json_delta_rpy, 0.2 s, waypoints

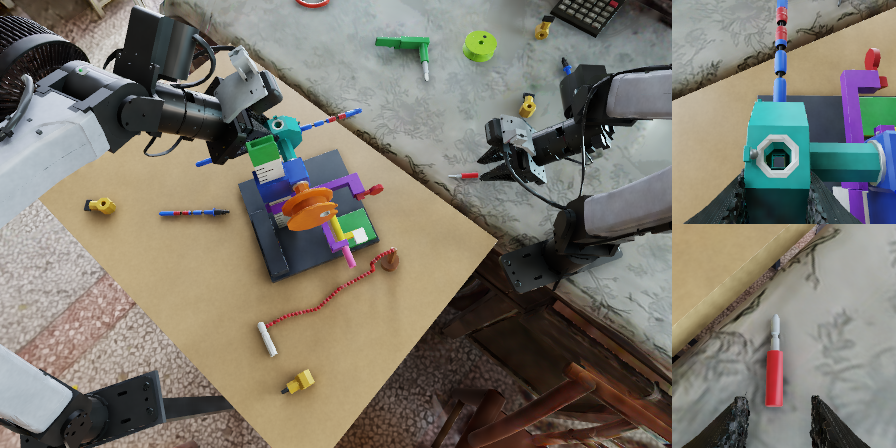R 191 -349 30, 24 66 -71, 94 -33 0, 32. L 288 11 186, 4 -70 -72, -100 -5 -1, 26. Camera -83 15 709, 36 -10 -93, -32 -95 -2

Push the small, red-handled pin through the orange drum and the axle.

{"right": {"position": {"x": 4.8, "y": 3.5, "z": -7.1}, "rotation": {"roll": -0.3, "pitch": 0.2, "yaw": -0.6}, "grip": 0.33}, "left": {"rotation": {"roll": -0.1, "pitch": 0.0, "yaw": 0.0}, "grip": 0.23}}
